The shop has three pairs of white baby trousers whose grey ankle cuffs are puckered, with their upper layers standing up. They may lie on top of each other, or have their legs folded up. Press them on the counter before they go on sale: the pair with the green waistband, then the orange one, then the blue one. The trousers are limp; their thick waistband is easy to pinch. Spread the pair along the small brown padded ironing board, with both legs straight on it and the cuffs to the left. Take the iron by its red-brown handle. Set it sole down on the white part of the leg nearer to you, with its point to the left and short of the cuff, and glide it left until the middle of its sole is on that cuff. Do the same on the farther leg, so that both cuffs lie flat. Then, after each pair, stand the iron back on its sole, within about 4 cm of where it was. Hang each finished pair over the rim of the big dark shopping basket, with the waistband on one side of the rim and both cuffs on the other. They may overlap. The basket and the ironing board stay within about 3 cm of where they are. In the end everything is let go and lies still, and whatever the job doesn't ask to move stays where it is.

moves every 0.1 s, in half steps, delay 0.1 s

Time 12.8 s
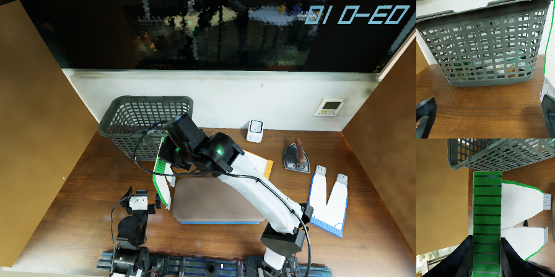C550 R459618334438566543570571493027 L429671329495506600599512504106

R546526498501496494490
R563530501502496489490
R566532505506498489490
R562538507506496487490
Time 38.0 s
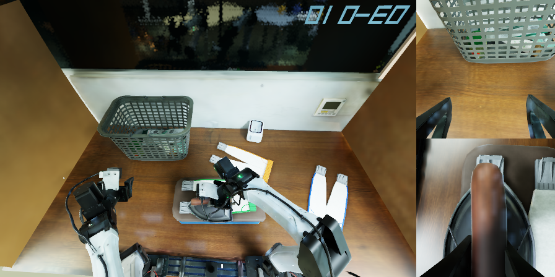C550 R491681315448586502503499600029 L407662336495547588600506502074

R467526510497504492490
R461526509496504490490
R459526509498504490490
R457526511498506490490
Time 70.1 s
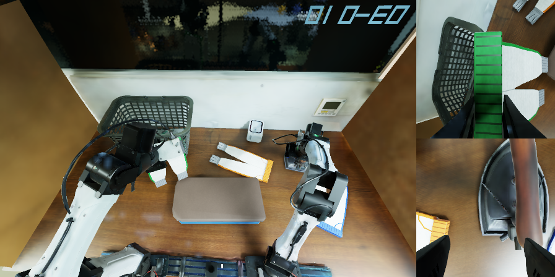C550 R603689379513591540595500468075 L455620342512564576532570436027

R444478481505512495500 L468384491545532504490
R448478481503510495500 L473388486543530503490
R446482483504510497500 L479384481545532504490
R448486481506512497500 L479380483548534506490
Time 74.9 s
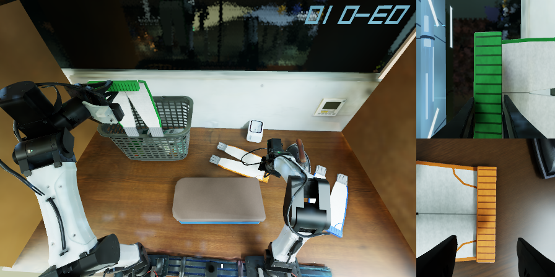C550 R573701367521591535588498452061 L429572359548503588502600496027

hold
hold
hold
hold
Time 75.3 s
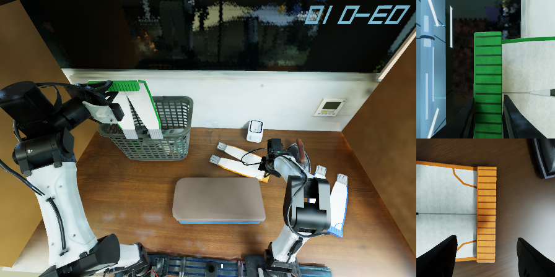C550 R573701367521591535588498452061 L429572359548503588502600496027

hold
hold
hold
hold
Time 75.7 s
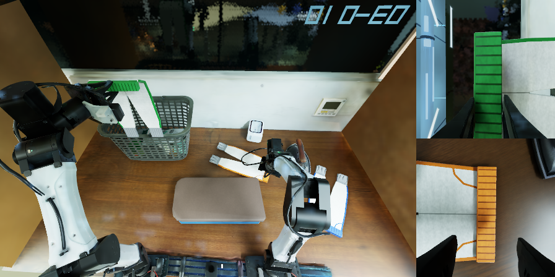C550 R573701367521591535588498452061 L429572359548503588502600496027

hold
hold
hold
hold
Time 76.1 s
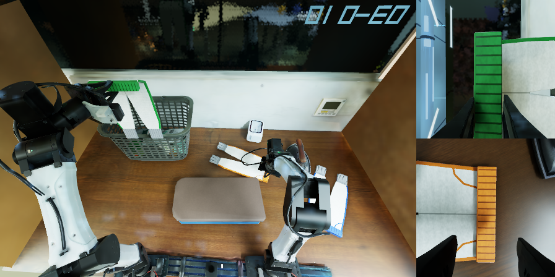C550 R573701367521591535588498452061 L429572359548503588502600496027

hold
hold
hold
hold
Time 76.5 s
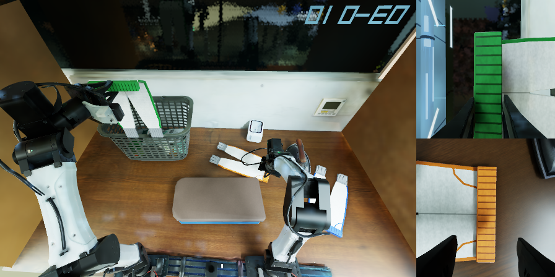C550 R573701367521591535588498452061 L429572359548503588502600496027

L493500507502500502490
L488500514
L471500533506500501490
L457498546510500500490
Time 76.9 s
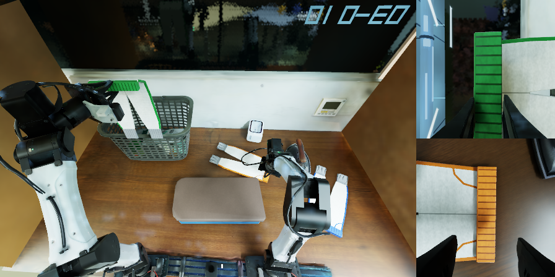C550 R573701367521591535588498452061 L428573361548502588502600496027

L446498554512500500490
L445504558508504497490
L445506558508504497490
L447500558510504496490
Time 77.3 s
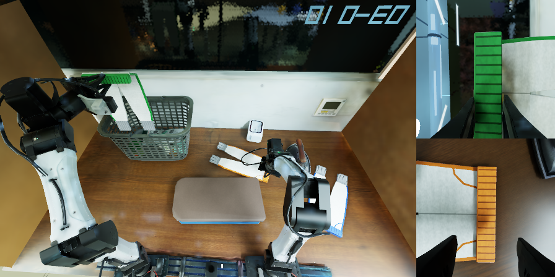C550 R573701367521591535588498452061 L417574373546496589502600503027

L450490551512504498490
L451484547512504498490
L449484547512504500490
L448488550512504498490
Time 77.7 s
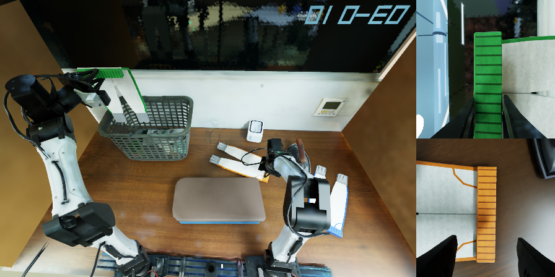C550 R573701367521591535588498452061 L409575382547491588502600509027

L449494547510502498490
L453500545508502499490
L466518528500502500490
L478536512492502501490
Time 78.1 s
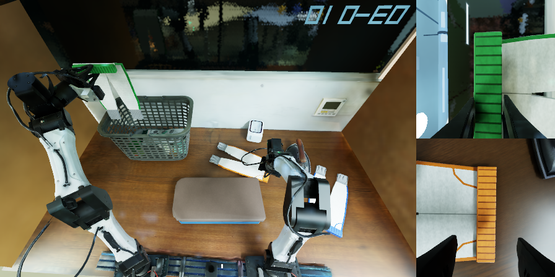C550 R573701367521591535588498452061 L400577392547487587503599513027

L491552497486502502490
L497570492483502505490
L502548487489500506490
R503520508 L508524476496500511490
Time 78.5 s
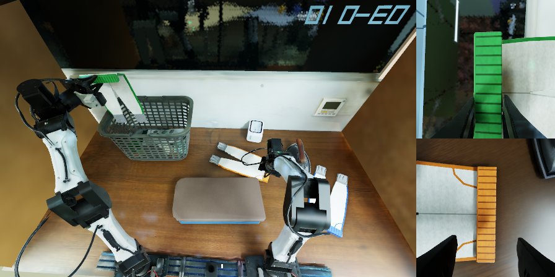C550 R573701367521591535588498452061 L396590396547497588508600500027

R506536513 L515506467498500513490
R506552511 L515506467498502513490
R506556499490500500500 L509496472502502512490
R507558495488500500500 L508492476504502511490
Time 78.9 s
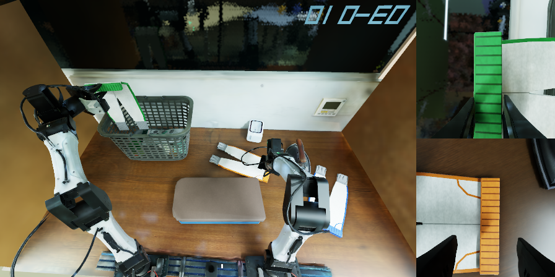C550 R574702370521589539588500452061 L397597395547504588507599492027

R508552499492500499500 L508488478506502509490
R508550501492500501500 L510486478506502509490
R507552495490500502500 L510482478505502507490
R509548494490500500500 L510480476505502507490
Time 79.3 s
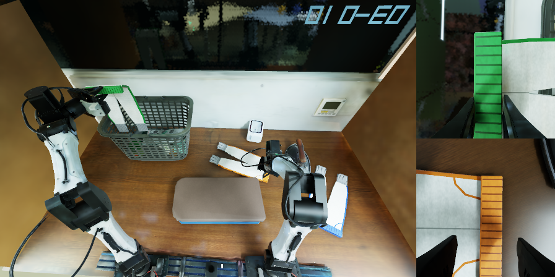C550 R574706371521589539588500452061 L397599395547506588505599491027

R510546496490500500500 L510480476505502507490
R510546496490500500500 L510480476505502507490
R510544496492500499500 L510480478505502507490
R510536496492500501500 L510478478505502507490
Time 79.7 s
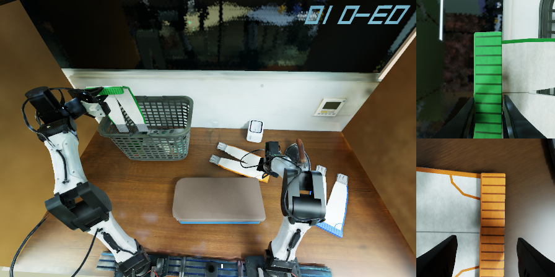C550 R574710372521590538588499452061 L397600394547507588505599490027

R509532492492500501500 L510476478507502507490
R507532491492500499500 L510474478507502507490
R507530491492500499500 L510474478507502507490
R508530490490500500500 L510472478509502507490
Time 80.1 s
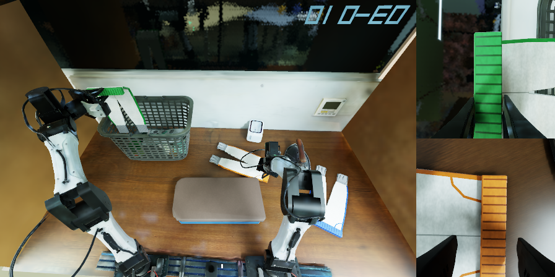C550 R574710373521590539588500453061 L397601394547507588505599489027

R508530490490500502500 L509476480507502505490
R507524493492500501500 L506484487505502503490
R508510497 L501496496
R508506497
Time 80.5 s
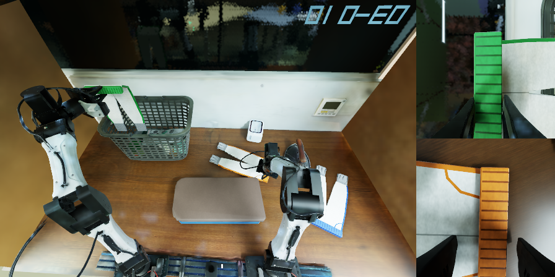C550 R574713372521591537588499453061 L398597391548505588502600493027

R506506497 L498504502
R504506499 L496504503
R506506499 L497504505
R504506499 L499504504
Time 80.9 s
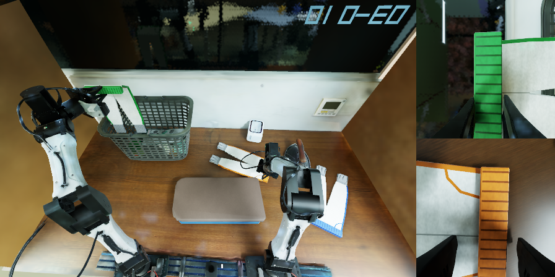C550 R574713372520591537589500454061 L398597391548505587502600493027

R504506497 L499504504
R504506497 L499504504
R504506497 L498504502
R504506497 L498504502
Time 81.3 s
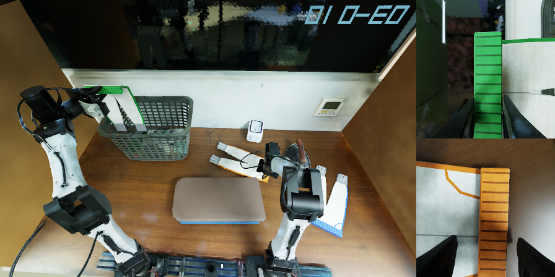C550 R574713372520591536589500454061 L398597391548505587502600493027

R503506495 L498504502
R503506495 L498504502
R503506495 L498504502
R503506495 L498504502
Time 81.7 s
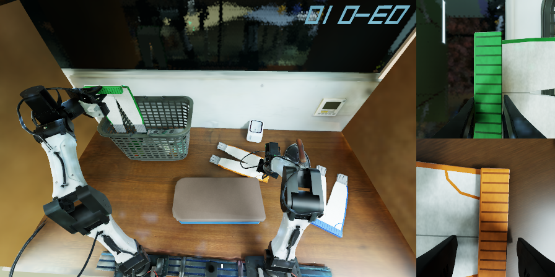C550 R574713372520591537589500454061 L398597391548505587502600493027

R503504495 L498504502
R503504495 L498504502
R503506495 L498502502
R504504497 L498504502
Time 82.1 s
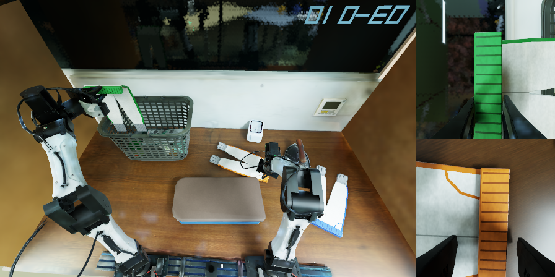C550 R574713372520591537589500454061 L398597391548505587502600493027

R503504495 L498504502
R504504497 L498504502
R503504495 L498502502
R503504495 L498502502
R503504495
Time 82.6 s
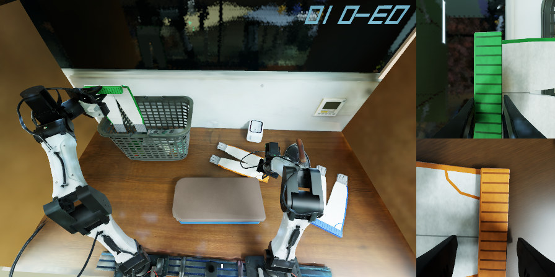C550 R574713372520591536589499454061 L398597391548505587502600493026

R503504495 L498502502
R503504495
R503504495
R503506495
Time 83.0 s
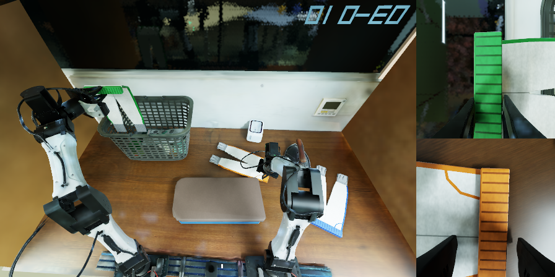C550 R574713372520591536589499454061 L398597391548506587502600493026

R503506495
R503506495
R503504495
R503506495500502498460 L501506496
R503506495500502498460 L500514490
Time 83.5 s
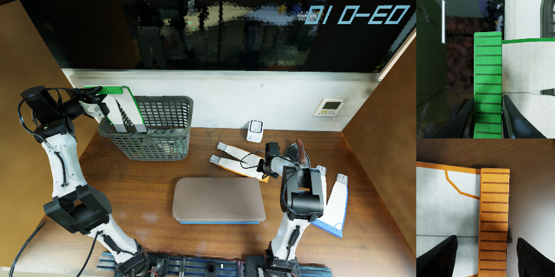C550 R574713372519591537589500454050 L398597392548506587502600492026

R500500500500500500461 L500500500
R500500500500500500474 L500500500
R500500500500500500474 L504486497
R500500500500500500474 L502490498
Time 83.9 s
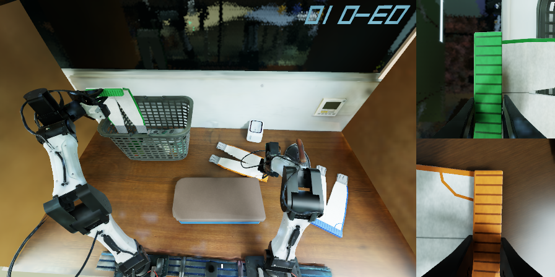C550 R575713373521591537588499453027 L397600392548506587503600491026

L502494498
L504494497
L502494498
L502494498
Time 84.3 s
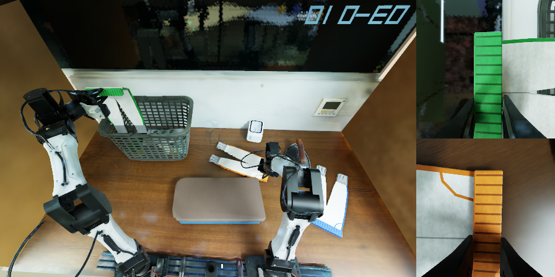C550 R575713373521591537588499453027 L397600392548506587503600492026

L502496498
L502496498
L502496498
L502498498
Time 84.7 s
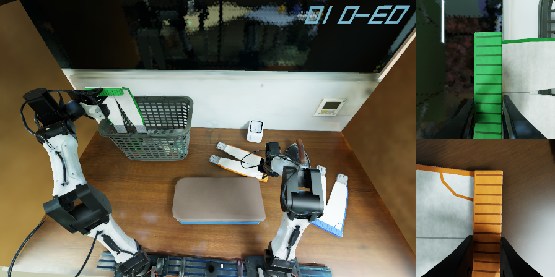C550 R575713373521591537588499453027 L397599392548506588502600492026

L502498498
L502498498
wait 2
R500490498 L503506493
R499480496 L502514487
R490452502505502507490 L503530473
R479424506510504512490 L505534457
R477422510514504512490 L507520458
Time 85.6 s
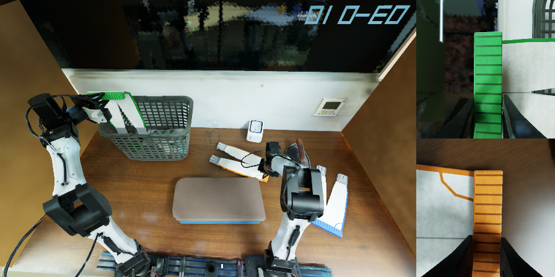C550 R575712371520592534588498453027 L396606391548506588503600491026

R468402528523504516490 L509518458
R457380544530504521490 L509524460
R448364554535506524490 L509532458
R443354559539506528490 L507534458
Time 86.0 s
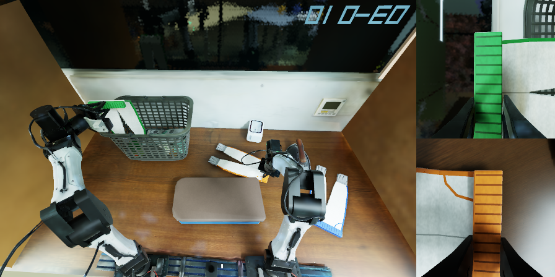C550 R573708369516594531587502450027 L397612386547506588503600492026

R439354555539508528490 L507534458
R434360550535506528490 L507532458505502503490
R431358548536506530490 L509530456505502503490
R431354546538506530490 L508530452
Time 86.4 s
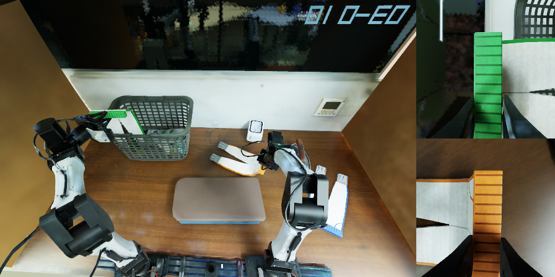C550 R568696374507592538583515447027 L397619380547505588503600492026

R432354542538506530490 L506528452
R430350541536504530490 L505528448
R430348539536504530490 L503530449
R442370530530502523490 L504520463
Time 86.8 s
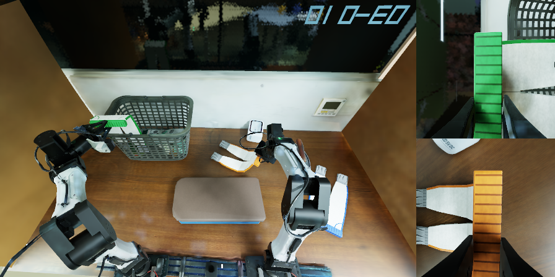C550 R561683380498589546578531445027 L397625372546505588503600493026

R441372524530502523490 L504518465
R439366523531504525490 L505522461
R432350528535504528490 L504530451
R443366520532502523490 L504518463
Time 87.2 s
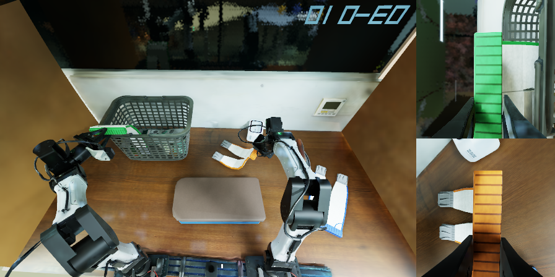C550 R556675383493586550573539444027 L397629367547505588504600493026

R444368516530502523490 L504518465
R440364515529502525490 L504526467
R430348520533502529490 L504538463
R440368515531500525490 L504528475
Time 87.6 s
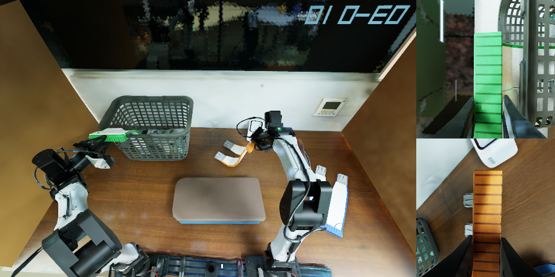C550 R552665387488582556568548444027 L397633361547504588503600493026

R443378508526500524490 L504528477
R438372503526498524490 L504536477
R427352502529498527490 L503550473
R427356498529496527490 L502552475
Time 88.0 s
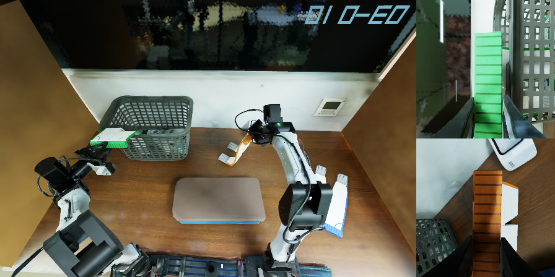C550 R546654390483576563561558447027 L397640357547504588503600494026

R428360482524494524490 L502552479
R428362470522492521490 L503556481
R429358464523492518490 L503558483
R428354460525490518490 L501566492
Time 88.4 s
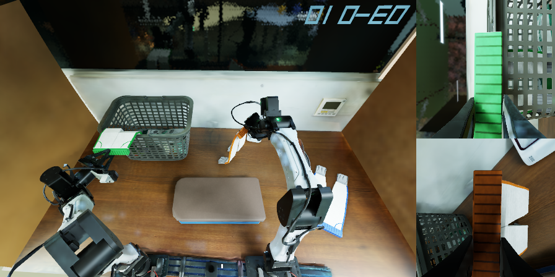C550 R540645389478573565558563448027 L397646354547503588501600495026

R431352453525490518490 L500572502495504497490
R444370459525490516490 L499558504495504497490
R450376460525492516490 L501550506
R456384457521492515490 L502558514
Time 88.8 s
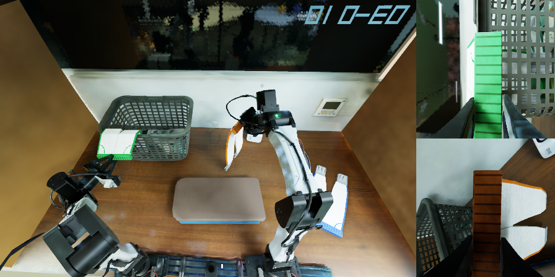C550 R533635387474570566556567451027 L397654354547504588501600495026

R452380456523492514490 L504580522
R459392464522492512490 L504590536493500493490
R466414469520492511490 L507582541492500491490
R475424472518494511490 L504562536493498493490
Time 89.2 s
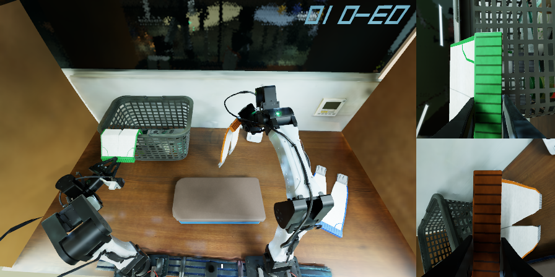C550 R530629385472568567555569453027 L396663358548503588498600497026

R475428472518494509490 L504550534490498492490
R475428472518494509490 L502540532493498493490
R475428472518494509490 L502534534495498495490
R479430473518494509490 L498526533495498495490
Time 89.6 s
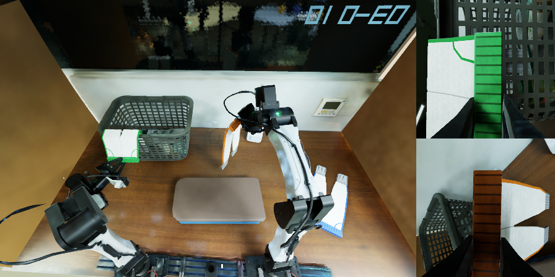C550 R529628384471568567555570454027 L398670362548504588500600495026

R486442480516496507490 L497518531
R494466489509498505490 L495512527
R496494499 L496512525
R499510504 L497514527
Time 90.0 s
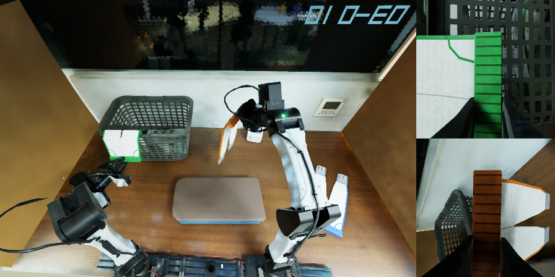C550 R527618381467561572553575461027 L398673365548504587501600495026

R499514506 L497516527
R501512506 L496514523
R501512506 L495510519
R501512506 L495508515
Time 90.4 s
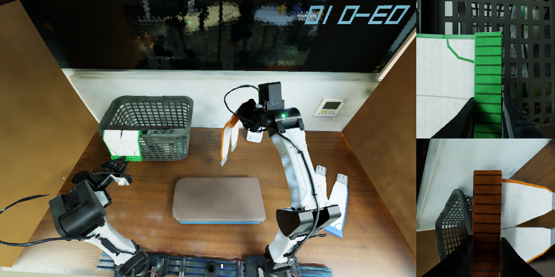C550 R527618381467561572553575461027 L398674366548504587501600495026

R501512506 L495506515
R501512504 L496506513
R501510504 L496506513
R501508504 L496504511
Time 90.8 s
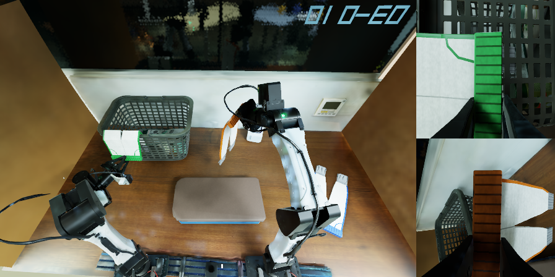C550 R527619381467561572553575461027 L398675367549504587501600494026

R500508502 L495504507
L495502505
L496502503
hold
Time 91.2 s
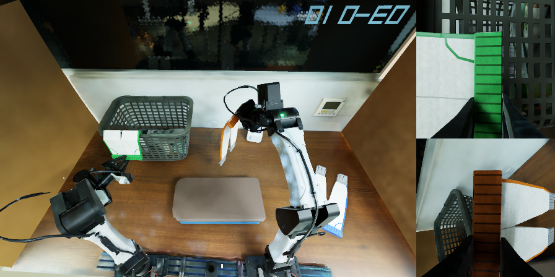C550 R527619381467561572553575460027 L398675368548505587502600494026

hold
hold
hold
hold
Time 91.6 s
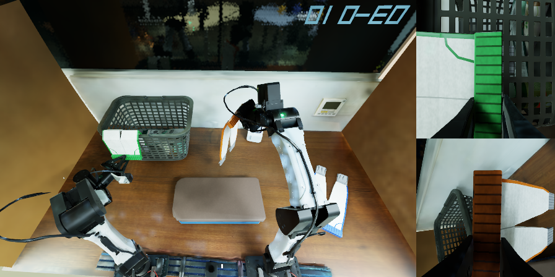C550 R527619381467561572553575460027 L398675368548505588502600494026

hold
hold
hold
hold
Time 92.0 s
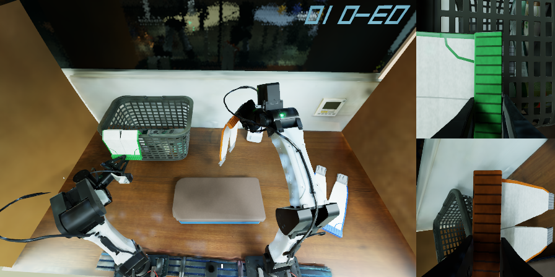C550 R527620381467562571553575460027 L398675368548505588502600494026

R502496500
R502496500
R500496500
R500496500
R500496500
R500496498
R493496493500498500490 L500500500500502500533
R485496486500496500490 L500500500500502500533
R465494472500490500490 L497500492502500500525
R450494456500486500490 L493498485
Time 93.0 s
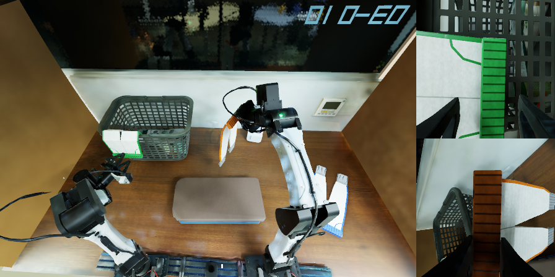C550 R525620381466562571554575460027 L397675369548505588502600493058

R439494444500484498490 L484498466500498500500
R437492440502482498490 L477502449498496500500
R437492440500482500490 L480494432
R439496444500484498490 L489478425505500505500
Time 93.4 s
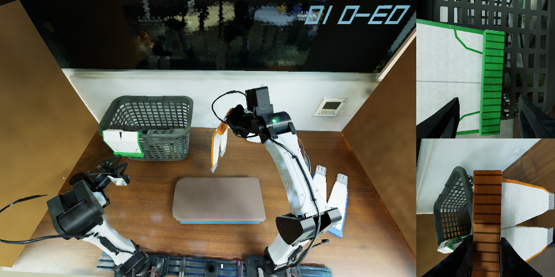C550 R514620373459562567558574467027 L393676365544506590505599491058

R439498444500484498490 L507456422508500509500
R441500443498486498490 L521448419505500507500
R443500443498486498490 L527450432507502507500
R443498443498486498490 L525458447508502509500
